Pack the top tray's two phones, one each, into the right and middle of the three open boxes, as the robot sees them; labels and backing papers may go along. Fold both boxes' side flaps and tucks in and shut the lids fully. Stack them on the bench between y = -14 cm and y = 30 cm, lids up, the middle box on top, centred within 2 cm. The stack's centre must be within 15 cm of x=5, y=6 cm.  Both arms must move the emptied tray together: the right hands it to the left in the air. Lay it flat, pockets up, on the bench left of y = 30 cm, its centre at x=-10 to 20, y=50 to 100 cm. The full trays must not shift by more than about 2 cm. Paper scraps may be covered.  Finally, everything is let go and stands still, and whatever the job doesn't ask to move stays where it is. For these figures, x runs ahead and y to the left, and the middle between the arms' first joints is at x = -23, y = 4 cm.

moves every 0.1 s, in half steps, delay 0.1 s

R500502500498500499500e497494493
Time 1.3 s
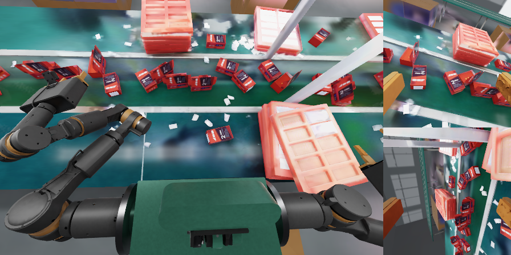C572 R635594277497540592501592460072e693611186 L406605331496537593595473515072e441634307

R504508500489502495500e490474482
R510510499479502491500e478444464
R510514499471504486500e464418453
R509512501466504483500e447388449
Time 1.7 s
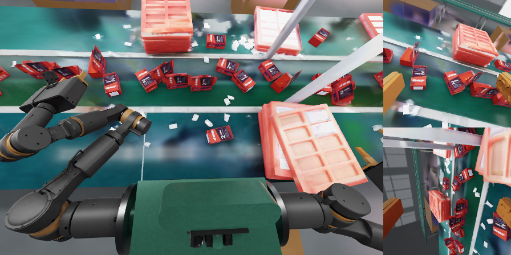C572 R636595276500549587505587451072e689603181 L406605331496537593595473515072e441633307

R505510503461502479500e431364455
R499506509458502477500e415342473
R491504518455500473500e397324497
R482502531455496471500e382320528
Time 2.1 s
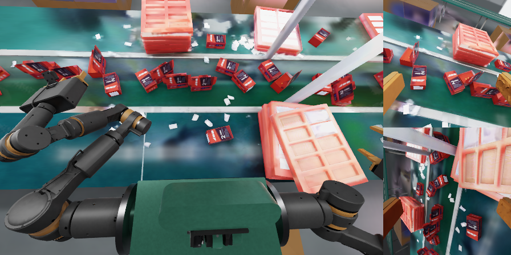C572 R635596277510571569517567428072e672574174 L406605331496537593595473515072e441633307

R470506543455492471500e370326561
R458514554455488471500e360340591
R447524563456484472500e355364613
R439536568458480473500e355392628
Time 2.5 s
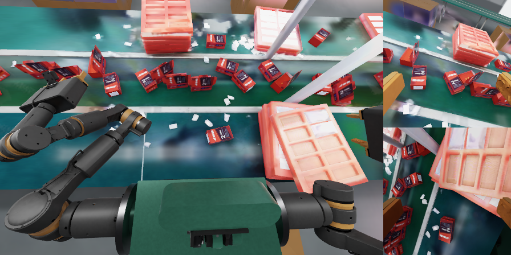C572 R626597287522587545536535414072e644539187 L406605331496537593595473515072e441633307

R436550566461478475500e363422630
R436558561466476478500e376450625
R440562549471478482500e394472612
R449556538477482485500e411488593
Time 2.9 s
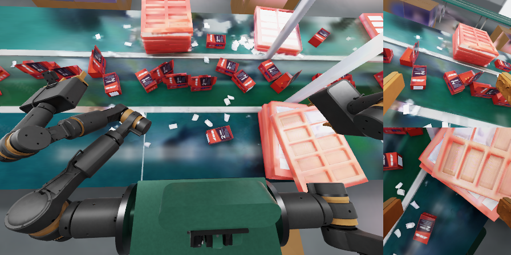C572 R611607301531591526555505417072e616523212 L406605331496537593595473515072e441633307

R464546527480486490500e435498570
R481530514489492495500e464500541
R497512505e490500515
R504504500
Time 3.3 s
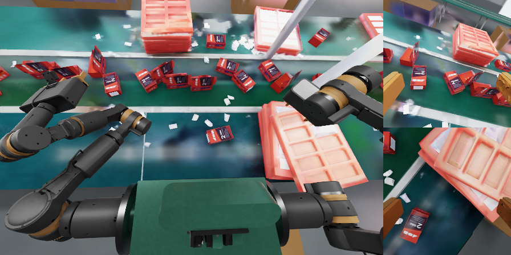C572 R603615306535592520563493423072e604522225 L406605331496537593595473515072e441633307

R506502499
R507502500
R507502500
R506502499
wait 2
R499502509500498500500e497500508
R488502533500492500500e491500528
R475504565500486500500e485504557
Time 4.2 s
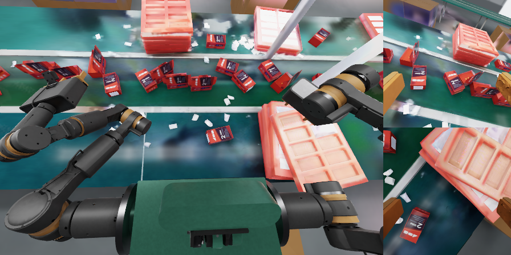C572 R602615308534592520565493424072e603522228 L406605331496537593595473515072e441633307

R464512596500482500500e477508583
R452522619499476502500e469518604
R440534637499470502500e463530619
R430548652500466500500e460544631
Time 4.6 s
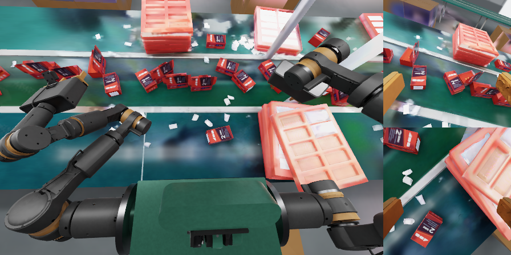C572 R593618331529592526577493436072e598525246 L406605331496537593595473515072e441633307

R419564657500462500500e458560638
R412578655502462501500e456576634
R406592649503460502500e455592628
R402606637503460502500e454604618
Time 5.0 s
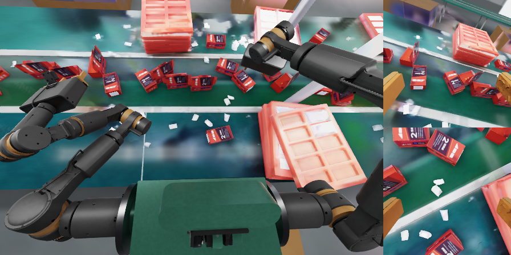C572 R575632366520592535592495461072e589539274 L406605331496537593595473515072e441633307

R398612620503462502500e456614605
R400614602503464502500e458618590
R408610583505466503500e463616571
R415604564505470503500e467608555
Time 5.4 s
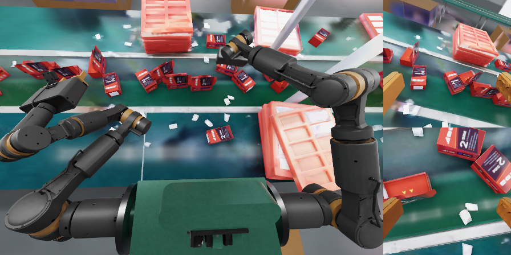C572 R553655392506590543599498490072e580562296 L406605331496537593595473515072e441633307

R427592546505476503500e471598541
R442574531504482505500e476580525
R458554521502486501500e482560517
R476532511502492501500e491536511
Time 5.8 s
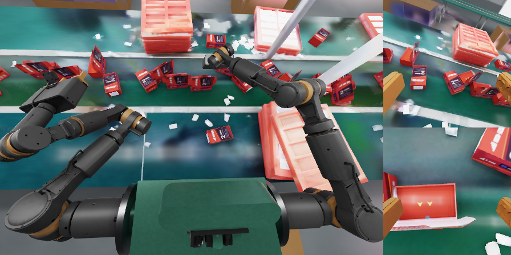C572 R539672402496588547600500507072e574581304 L406605331496537593595473515072e441633307

R492514502e498512503
hold
hold
hold
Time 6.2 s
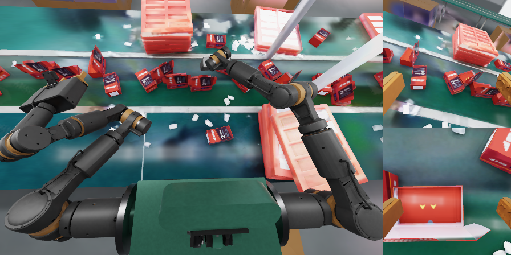C572 R536675402494588546600501510072e573585305 L406605331496537593595473515072e441633307

hold
R503512499500500500482
R506524502500500500482
R506520502498498499491
R506520502498498499480
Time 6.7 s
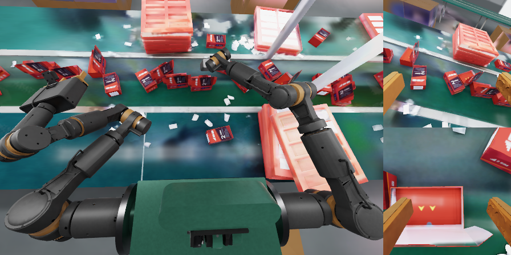C572 R537677403494588547599501510056e573586305 L406605331496537593595473515072e441633307

R508524503500500500480
R507522500500500500489
R506520499500500500480
R507524497500500500481
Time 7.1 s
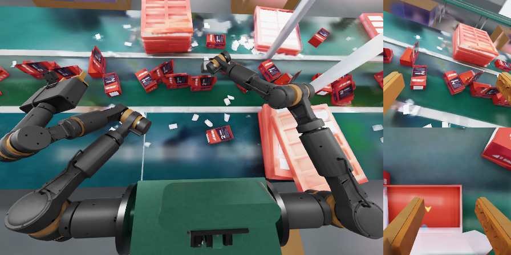C572 R538682403494588547599501511033e574588306 L406605331496537593595473515072e441633307

R507520497500498500491
R506514487500498500493
R505510477500500500493
R505506482
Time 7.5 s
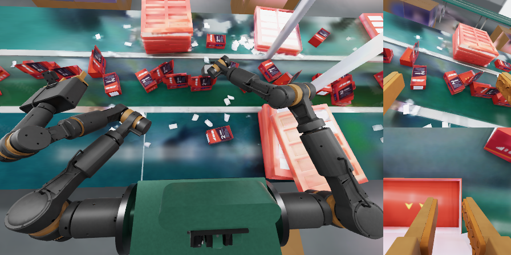C572 R539686401493588546599501512017e574588306 L406605331496537593595473515072e441633307

R505504482
R504502476
R504500479
R504500479
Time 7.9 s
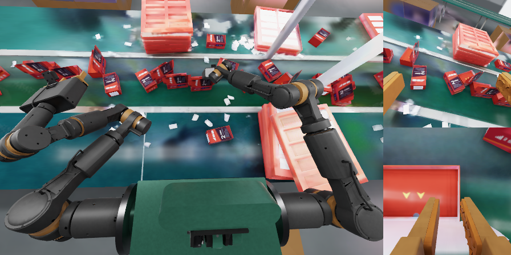C572 R540687396494588546599501512015e574583304 L406605331496537593595473515072e441633307

R504500476
R501502479
R502502478
R505502474
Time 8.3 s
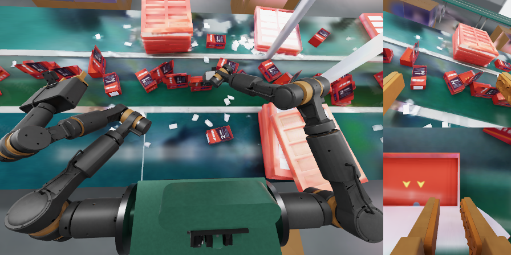C572 R541687391494588546599501512015e573579302 L406605331496537593595473515072e441633307

R503500481
R503500481
R503500473
R502500478
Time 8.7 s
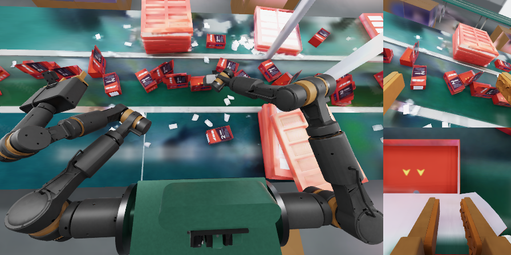C572 R541688386494588546599501512015e572576300 L406605331496537593595473515072e441633307

R502502504
R502502523
R501502517
R502502518500500500504
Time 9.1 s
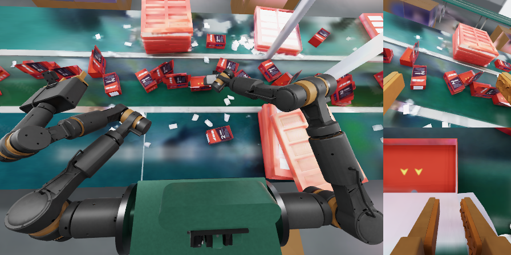C572 R542688387494588547599501512015e572576300 L406605331496537593595473515072e441633307

R503504525
R501504520
R501508517
R503512521
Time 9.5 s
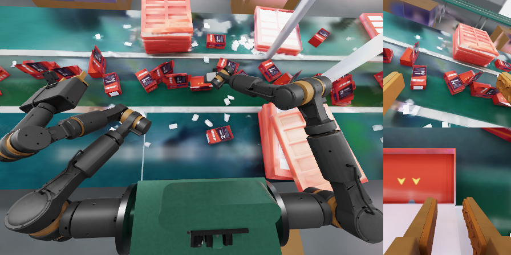C572 R542689392494588547599501512018e573580302 L406605331496537593595473515072e441633307

R502510516
R501514513
R504518517
R505514510
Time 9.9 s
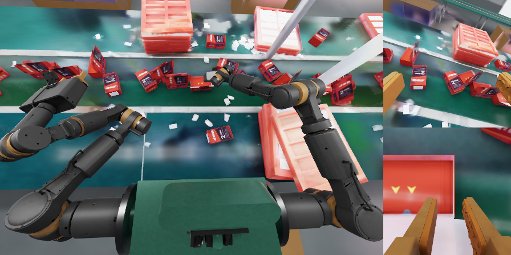C572 R543691395494588547599501512018e574584305 L406605331496537593595473515072e441633307

R503516509
R502520516
R502516511
R502516511
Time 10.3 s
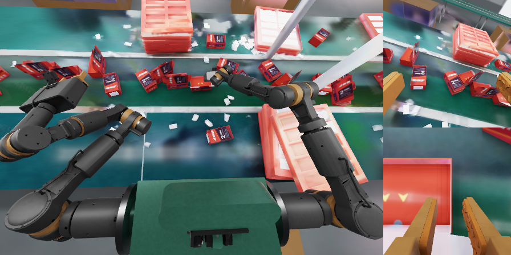C572 R543695398494588547599501512018e575589307 L406605331496537593595473515072e441633307

R503520514
R502516511
R501518510
R500524512
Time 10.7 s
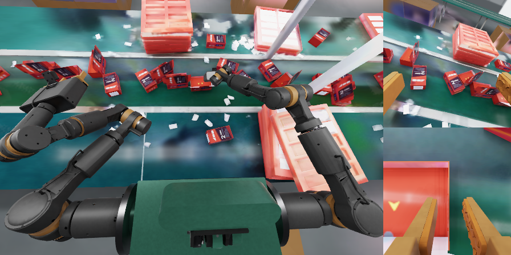C572 R544698401494588547599501512018e575594308 L406605331496537593595473515072e441633307

R500518507
R497516508
R498520511
R499518509
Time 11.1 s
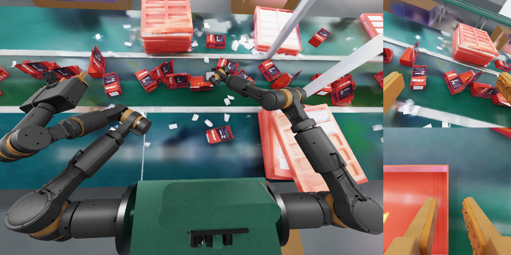C572 R544702403494588547599501512018e575599309 L406605331496537593595473515072e441633307

R501510503500500500481
R500502500500500500481
R500500500500500500491
hold
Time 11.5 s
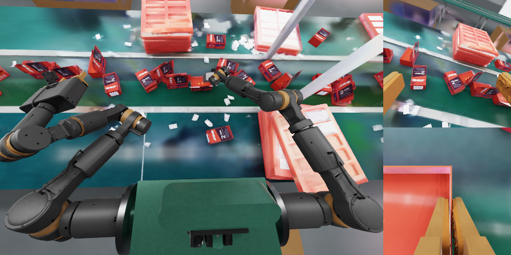C572 R544704404494588547599501512002e576602310 L406605331496537593595473515072e441633307

hold
hold
R509490501
R515482503
R514484504
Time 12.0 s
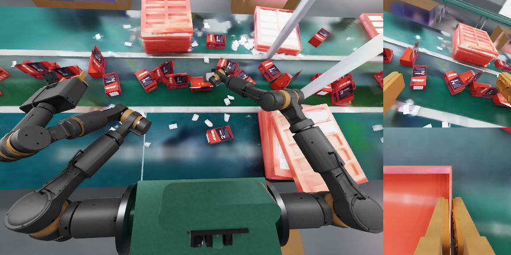C572 R545703403494588546599500513002e576601310 L406605331496537593595473515072e441633307

R511482502
R510476499
R506480502
R506480502
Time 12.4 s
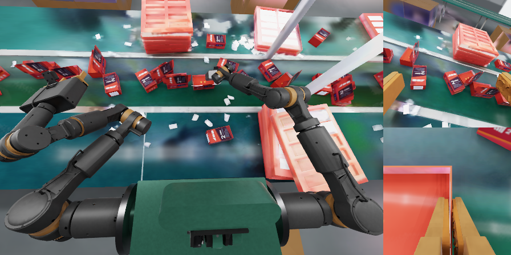C572 R547699404494588547599500513002e578596310 L406605331496537593595473515072e441633307

R507476500
R506478502
R502490501e512492503
Re509498504
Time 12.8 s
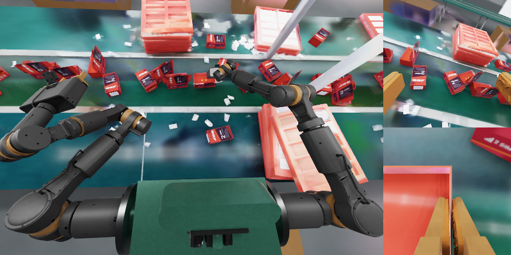C572 R548695404494588547599500513002e579593310 L406605331496537593595473515072e441633307

hold
hold
hold
R501500498e498500499
R500502493500504500499e498496499
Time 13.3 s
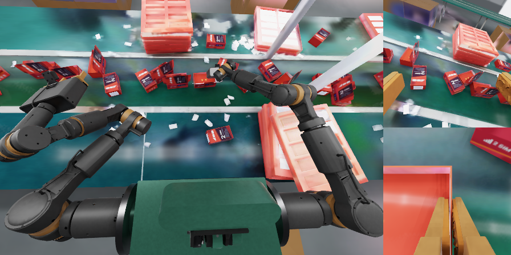C572 R548695404494588547599500512002e580592310 L406605331496537593595473515072e441633307

R498502484500508500499e498492496
R498502477498510499499e496486495
R499502473498510499499e494482494
R496502466497512501499e495478492
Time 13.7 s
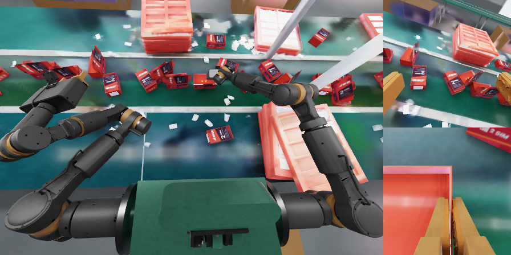C572 R548695400497589546600500505002e580590309 L406605331496537593595473515072e441633307

R496502462498514499499e494476491
R495502461500512500499e495474490
R492502457502512501499e495474490
R495502456501512503499e493474488
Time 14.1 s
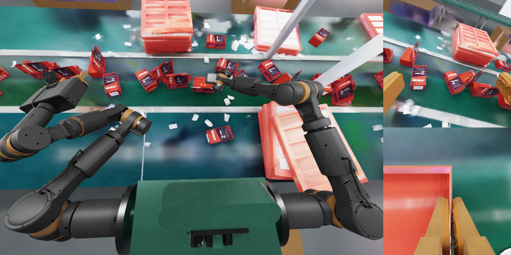C572 R547696392502589546600500495002e578585307 L406605331496537593595473515072e441633307

R492502457499510502499e493476488
R492498461502510501499e495478490
R493500462501508503499e497480491
R496502469499506502499e495484492
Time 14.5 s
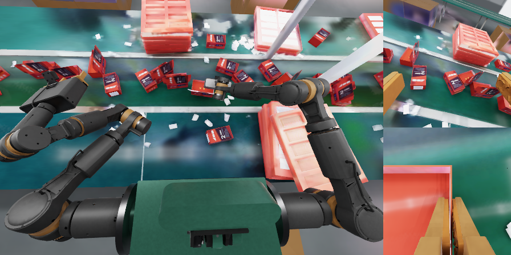C572 R546696383504589546599502486002e577581305 L406605331496537593595473515072e441633307

R498502477499506502499e497490493
R500500486e498492496
R500500496e499496497
hold
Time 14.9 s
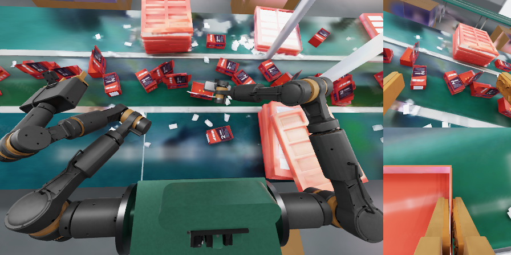C572 R545696379505589546599503483002e577578304 L406605331496537593595473515072e441633307

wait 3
R499500494e495496497
R493500478e491492492
R484502459499502497499e489488488
R478504438e484484485
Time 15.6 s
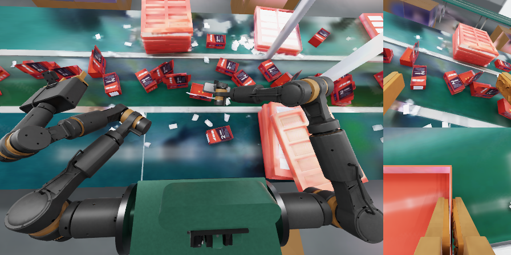C572 R544697376506589546598503482002e575577303 L406605331496537593595473515072e441633307

R472504422497500498499e480478480
R473504413496500495499e476476475
R473502406e474476471
R474500397499498497499e475474469
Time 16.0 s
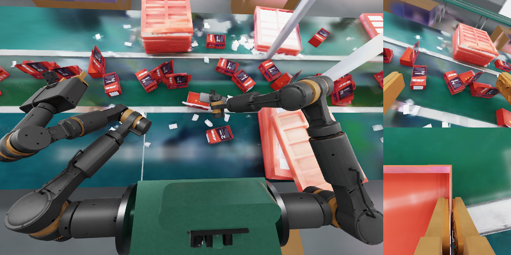C572 R538698358508589544598500481002e571573298 L406605331496537593595473515072e441633307

R478500395e473474468
R482500395501498498499e473476468
R486498400504496498499e474478466
R492498406e477482469
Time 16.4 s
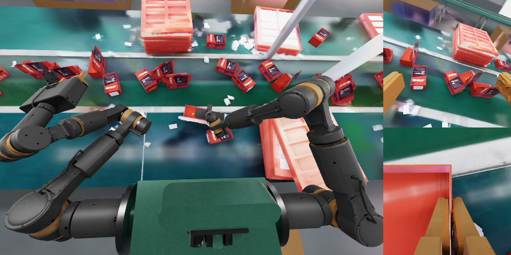C572 R534698336509589545598499482002e565567291 L406605331496537593595473515072e441633307

R497500417502496501499e480484473
R499500432e484486477
R499498450e488490482
R500500471e492494490
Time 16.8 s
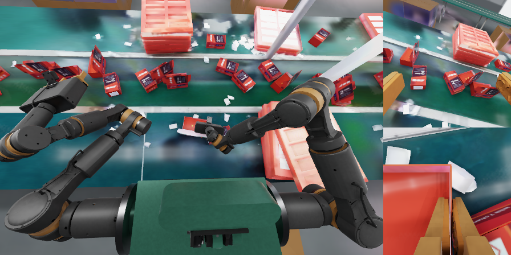C572 R533697319508588546599500484002e561564286 L406605331496537593595473515072e441633307

R501500491e498498496
hold
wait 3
L501498503e500500500
L503492507501502503500e497502501
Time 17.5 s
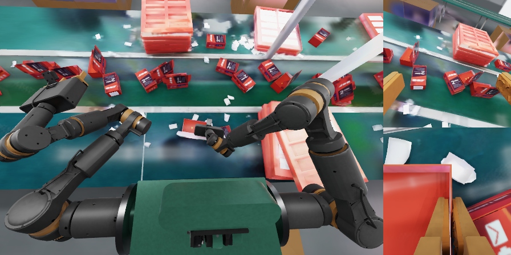C572 R532697317507588546599500485002e561564285 L406605331496537593595473515072e441634307

L504484512503502507500e492504502
L507478519503502509500e486508503
L513474525504506512500e482510502
L518470531505508515500e479510503
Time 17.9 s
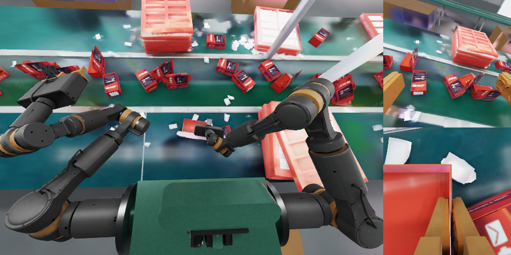C572 R532697317507588546599500485002e561564285 L408600334496535594597478512072e438635307

L526470534504510517500e476512504
L537470538504512517500e471512505
L548474543502514516500e469516504
L559484545499518516500e467516503
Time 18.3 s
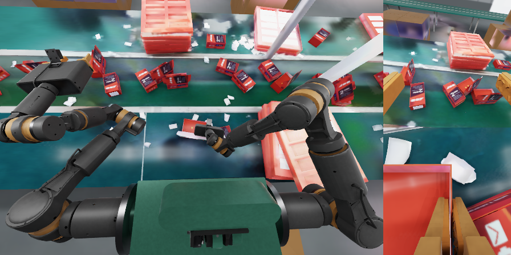C572 R532697317507588546599500485002e561564285 L415593342500531595599489503072e433637308

L568496546496520517500e463518502
L578510546493522515500e461518501
L587526542487526513500e461518501
L593546537482526512500e460516500
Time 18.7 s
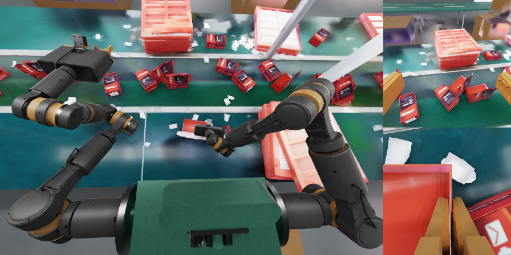C572 R532697317507588546599500485002e561564285 L432593352513535593599500486072e425641309

L595564530478526507500e459520497
L593582522472526506500e457520496
L589598513468524505500e457518496
L584612499463522502500e458518494
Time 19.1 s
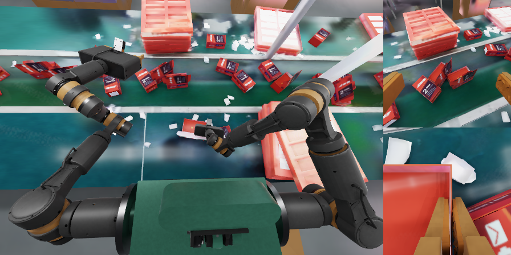C572 R532697317507588546599500485002e561564285 L454608358530552580594501465072e416645308

L574624486457518501500e458516494
L563628472452514500500e459514493
L552628460451510499500e460514491
L540626452449506498500e460514491
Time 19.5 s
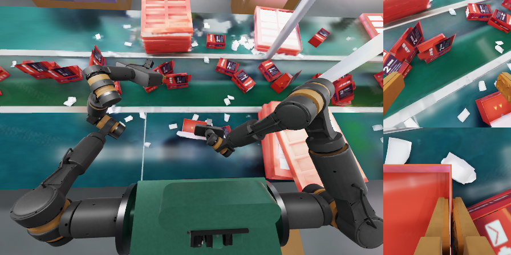C572 R532697317507588546599500485002e561564285 L471634354540575553588486454072e407648307

L529622445446502498500e463514490
L521612438448498500500e466512490
L514598435451494499500e466510490
L508586436451492499500e469510489
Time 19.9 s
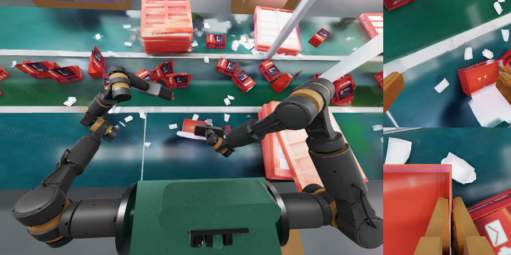C572 R532697317507588546599500485002e561564285 L478660341542589518587467463072e400651305

L504574438454492501500e472508491
L502562442458492502500e475506491
L498550448464490500500e477506492
L497540457470490502500e481506492
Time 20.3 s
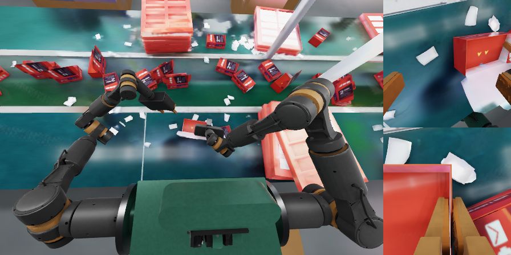C572 R532697317507588546599500485002e561564285 L480675327542590490588457482072e394653303

L497530467477492502500e487504494
L498520477483494501500e491502496
L499512487490496501500e494502498
L499504494e500500500
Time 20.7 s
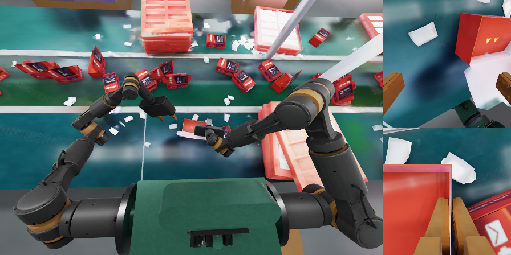C572 R532697317507588546599500485002e561564285 L479681321542588478589456494072e391654302

hold
hold
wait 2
R498512499 L503506492500500500474
R499524497 L506514483500500500474
